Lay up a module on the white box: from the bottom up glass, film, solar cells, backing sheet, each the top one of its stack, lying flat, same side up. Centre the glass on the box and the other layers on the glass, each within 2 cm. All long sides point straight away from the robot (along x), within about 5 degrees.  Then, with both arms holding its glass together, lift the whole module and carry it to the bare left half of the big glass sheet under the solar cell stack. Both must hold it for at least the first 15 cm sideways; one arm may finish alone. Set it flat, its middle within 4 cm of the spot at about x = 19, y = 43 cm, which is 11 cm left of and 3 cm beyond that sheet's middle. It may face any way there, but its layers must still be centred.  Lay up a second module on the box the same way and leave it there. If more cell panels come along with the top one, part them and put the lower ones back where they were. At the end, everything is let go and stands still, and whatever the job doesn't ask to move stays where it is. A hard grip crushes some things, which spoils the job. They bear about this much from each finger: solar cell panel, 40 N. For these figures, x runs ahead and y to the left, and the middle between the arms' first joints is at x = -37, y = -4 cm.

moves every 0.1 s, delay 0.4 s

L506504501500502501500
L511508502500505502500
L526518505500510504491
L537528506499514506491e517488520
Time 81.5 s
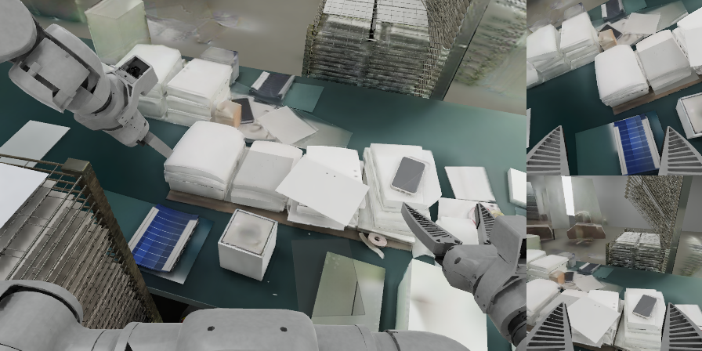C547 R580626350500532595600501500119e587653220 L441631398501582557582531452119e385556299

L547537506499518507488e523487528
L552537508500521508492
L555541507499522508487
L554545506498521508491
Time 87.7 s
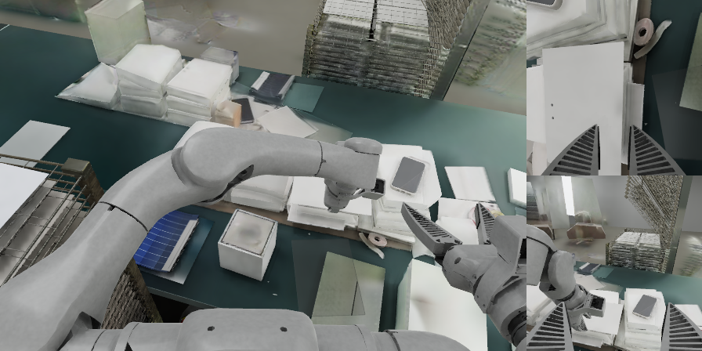C547 R580626350500532595600501500119e587653220 L554701413507591542485542411036e484590344

L501498501
hold
hold
hold
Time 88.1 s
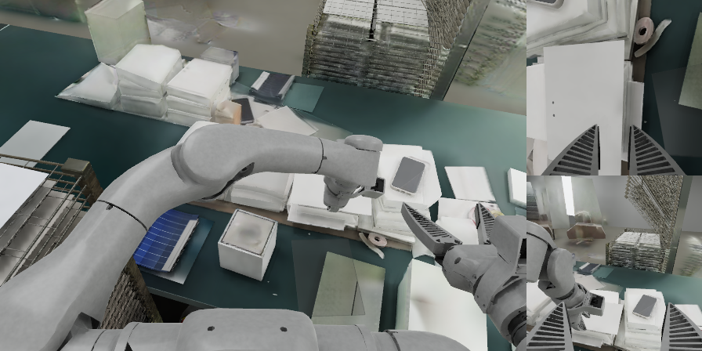C547 R580626350500532595600501500119e587653221 L553700412507591541486542410036e484588343

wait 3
R499506504 L494501501
R497511507499500500500 L488501502498500500500
R496524515497499499492e501502502 L472501506496500501500
R493535522495499498492 L459502510494501502500
R487545528493498498487 L446502513493502503494
R485550531492498499491 L440500515493502503494
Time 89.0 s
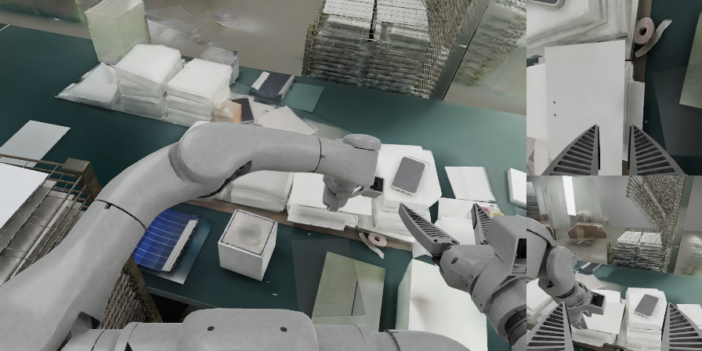C547 R579628351499532595600501500119e588654222 L552700413508591540486541410036e481587345

R482551531492497499488 L438502518495502502491
R483549532492496499492 L439507517496503501494e462484508
R483548532490497500488e540486531 L442518516497503501493e465493507
R483549531490497500491e544480537 L449522517498503499500
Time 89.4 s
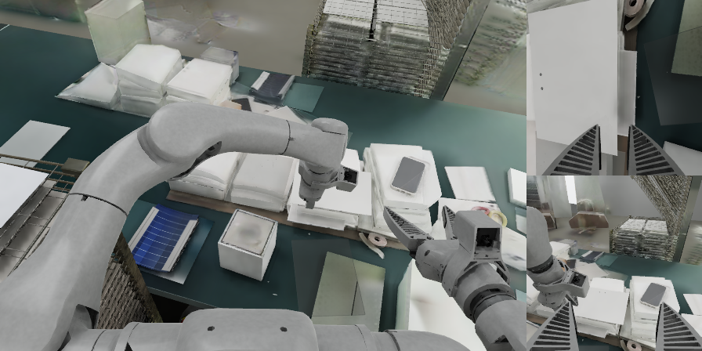C547 R574647362497542591600502502101e593656227 L532702415505595530482531407031e469582350

R482550531489497500487 L454527515
R483550532488497500492 L460529511498501499500
R481548533488497499488 L474522508
R480547532487497500491 L483515505
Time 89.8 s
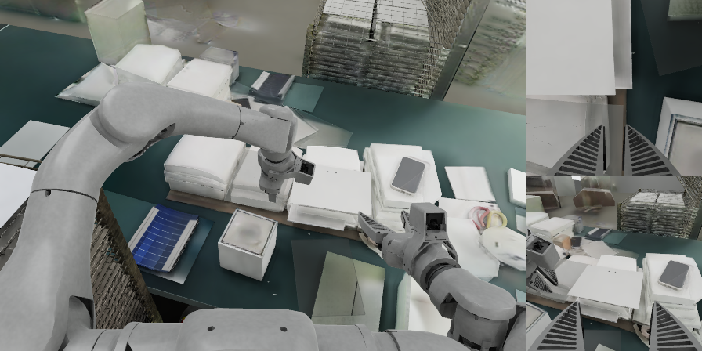C547 R566668375493554584600504506083e606655243 L509709422505596526477527406021e454579354

R481546533486498499486e529447578 L492507503
R483546534485499498491e520443587 L495504501
R482548533483500496485 L497502501
R486542545482501495489e481520603 L498502501
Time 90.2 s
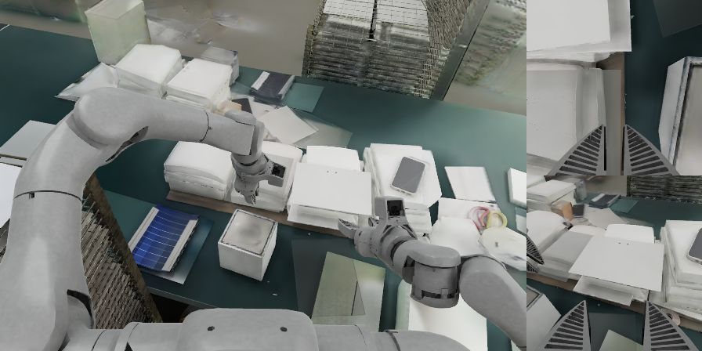C547 R559688385489567573599506509067e618647262 L498716425507597524477525406021e446582356

R478545548477502494485e476493627 L498502501
R469551550471502492491e464470651 L498502500
R471544548472501489493e462454652 L498502500
R477536546473499486500e460442649
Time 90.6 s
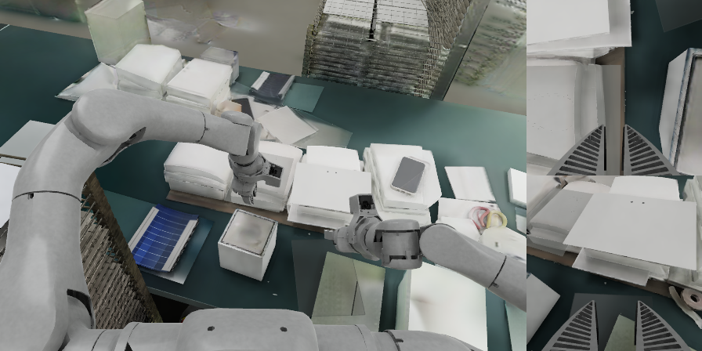C547 R554710391490582557600508507043e623638287 L497717426507597524477525406021e445583357

R489524541478497483500e465435633
R504511539483496480500e471431614
R519501536488496479500e477430593
R530492535493497480500e484435571
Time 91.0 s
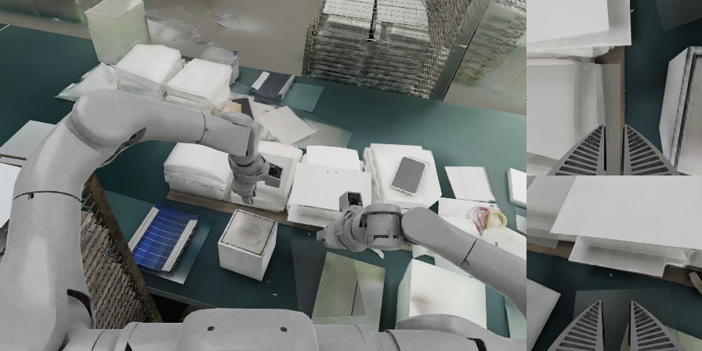C547 R545722394485589544599517500031e619643302 L497718426507597524476525406021e445583357

R533484534498499483500e489445550
R527478532502500489500e494461529
R508475528505501497500
R500493506
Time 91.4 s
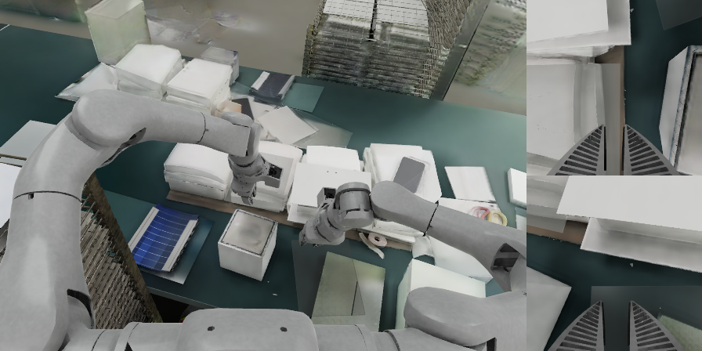C547 R539731396490595528599510503031e614638320 L496718426507597524476525406021e445583357

hold
hold
R499501498
hold
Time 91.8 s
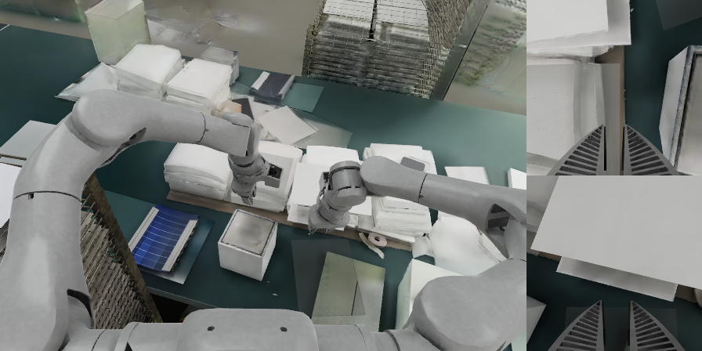C547 R546725404500595531600500503031e612628329 L496718426507597524476525406021e445583357

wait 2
R500506501497500500500
R500513503494500500500
R500519505492500500500
R500524506491500499500e480495524
R499520505494499499500e485492518
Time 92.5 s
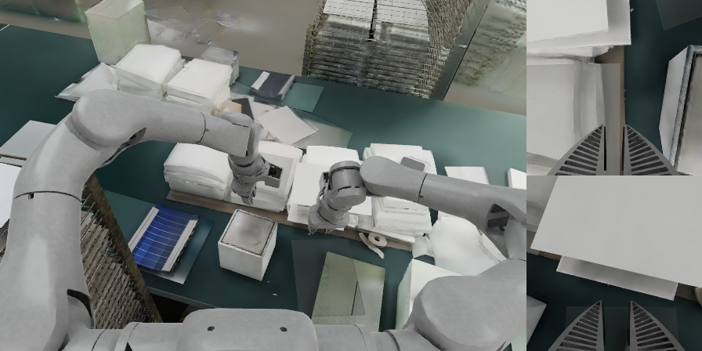C547 R546726404500596529600500502031e610628331 L496718426507597524476525406021e445583357

R497506511
R498505505
R501506502
R502505496e503491500
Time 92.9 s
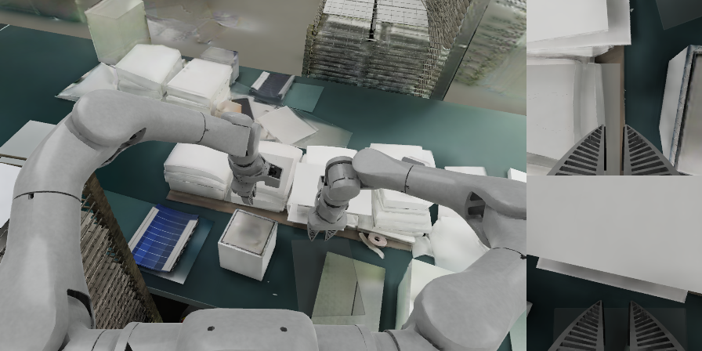C547 R546735405501598518600499501031e605628337 L496718426507597524476525406021e445583357

R503503491e506488498
R501498486
R500498482
R502500478
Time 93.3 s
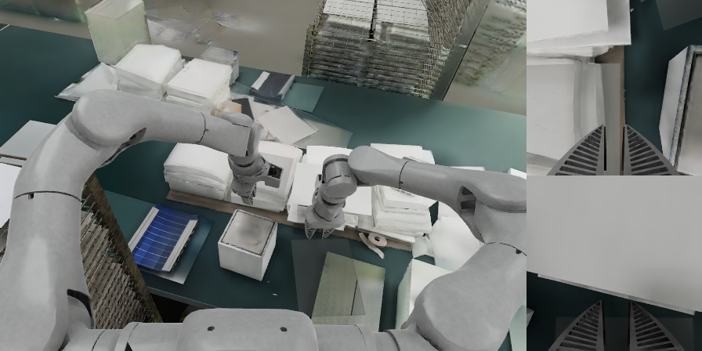C547 R546737405500598517600500501030e604627338 L496718426507597524476525406021e445583357

R503501477
R503502480e509490492
R503502483e507488495
R500500500500500500500
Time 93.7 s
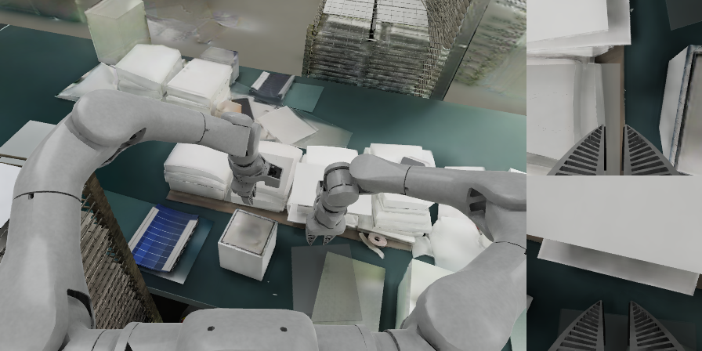C547 R545736399500598518600500502030e607624336 L496718426507597524476525406021e445583357

R500500500
R501502496
R501501499
R501501499
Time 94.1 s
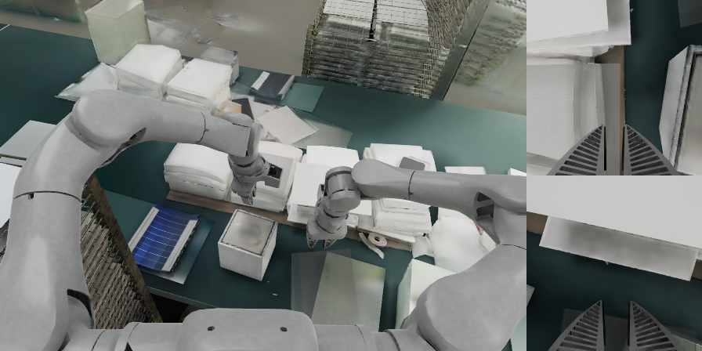C547 R545735399500598519600500501030e609624334 L496718426507597524476525406021e445583357

R501501499
hold
hold
hold
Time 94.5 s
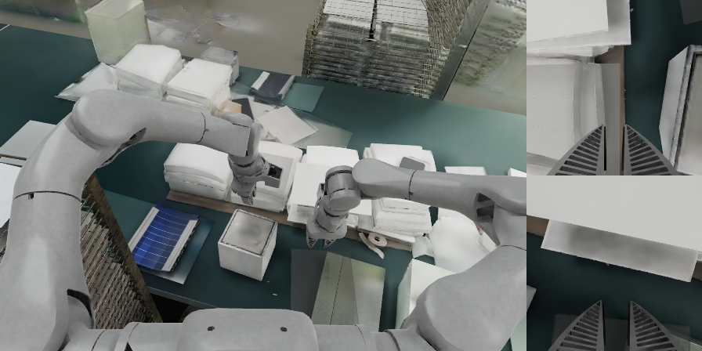C547 R545735398500598519600500501030e609625334 L496718426507597524476525406021e445583357

hold
R500493501500500500470
R499486502500500500470
R498483503501494501490
R497485501502488502500e505483498
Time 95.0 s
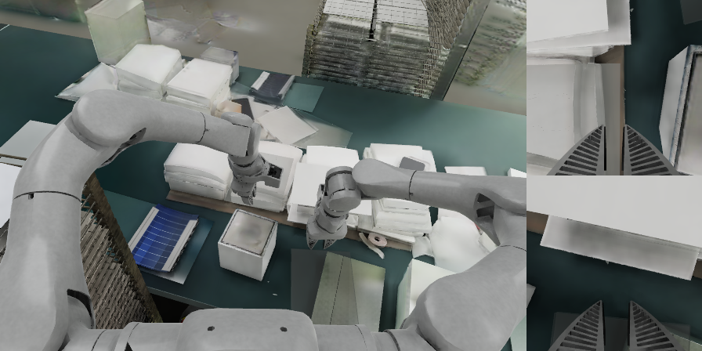C547 R545736397500598518600500501030e609624334 L496718426507597524476525406021e445583357

R500489502504479503500e508485494
R500489506505473504500
R503493500503471503500
R504494499504471503500
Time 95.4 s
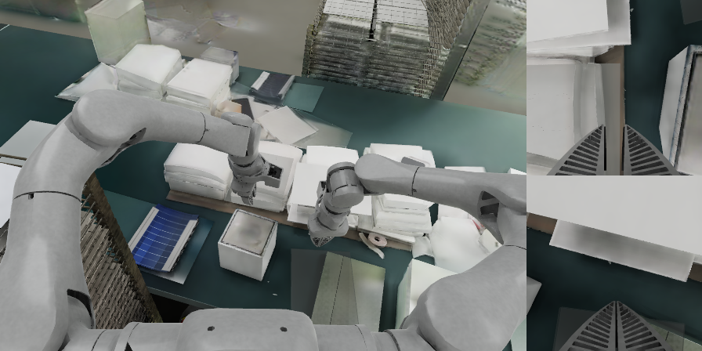C547 R545732397498598518600501507000e610623334 L496718426507597524476525406021e445583357

R504495499504470504500e509506486
R502495497503470504500e509507485
R504501491502470504500
R501498493502469505500
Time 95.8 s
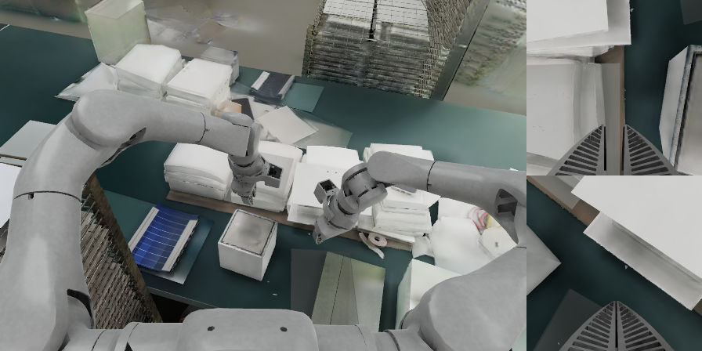C547 R546729397483596522586503551000e614619329 L496718426507597524476525406021e445583357

R499495497503468505500
R499493501505468505500
R499493502505473505500
R500493502504476504500
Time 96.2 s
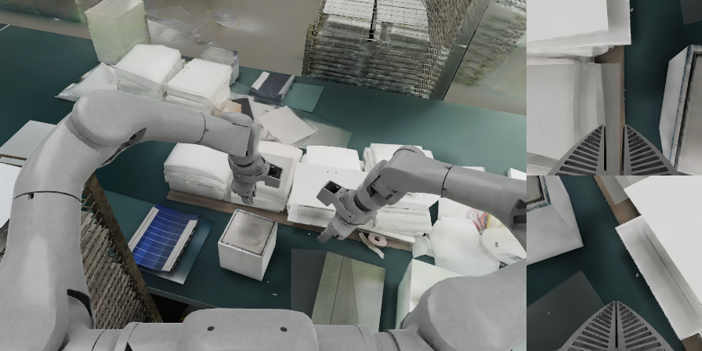C547 R547728396469594515555505583000e617620324 L496718426507597524476525406021e445583357

R500495502503483503500e499507501
R499497502502489502500e498507501
R500503497500495501500
hold
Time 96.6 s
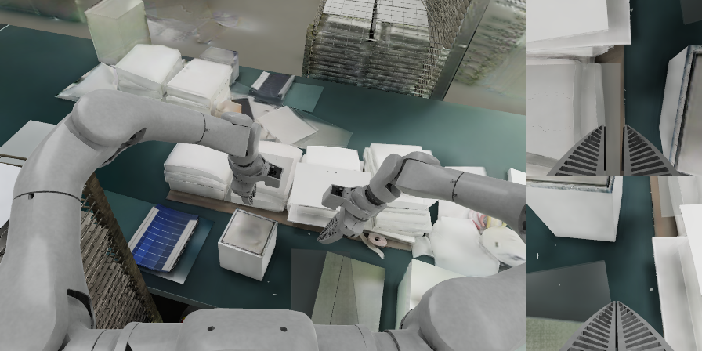C547 R548726395460591505516502599000e618620322 L496718426507597524476525406021e445583357

hold
hold
hold
hold
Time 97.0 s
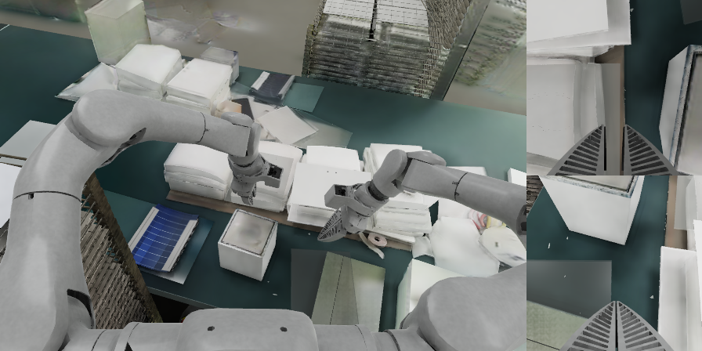C547 R548726395458591503507500600000e618622322 L496718426507597524476525406021e445583357

hold
R500507501
R500514501
R500520501
R500522500
R501517498
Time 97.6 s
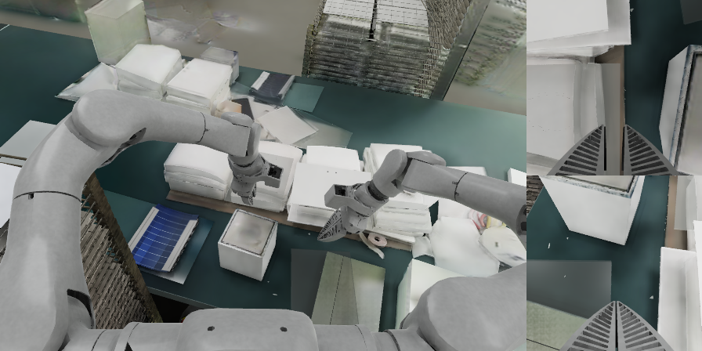C547 R548726396457590503507500600000e617622322 L496718426507597524476525406021e445583357

R500511498
R500506499
R501503499
R501502499
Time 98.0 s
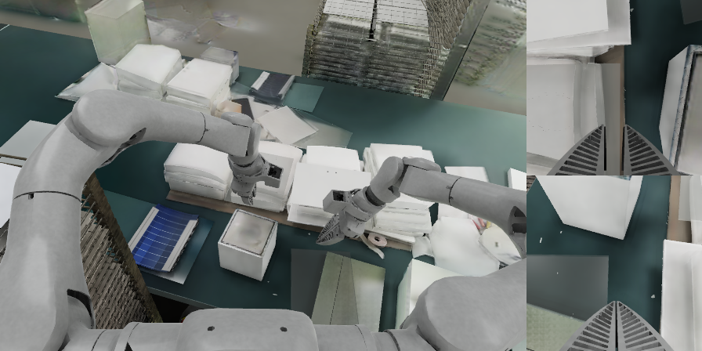C547 R548733396457590503507500600000e616624324 L496718426507597524476525406021e445583357

hold
hold
hold
hold
